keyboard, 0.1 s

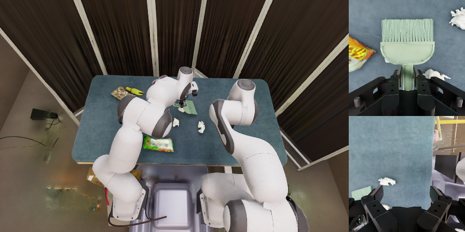R 295 942 499, 1 100 2, -5 2 -100, 85. L 74 1152 746, -3 100 -2, 25 -1 -97, 21. Camera 1253, 2 87 49, 100 -2 0

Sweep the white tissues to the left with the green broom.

L> a1 r19 s5 k1 j2 x21
